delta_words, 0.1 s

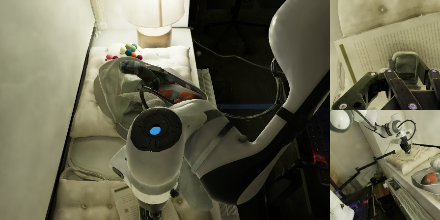R -31 623 183, -6 100 -4, 14 -3 -99, 38. Camera 744, 0 78 62, 100 0 0

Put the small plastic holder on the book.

R left 4 down 7 tipaway 1 cw 1 tipleft 1 close 38
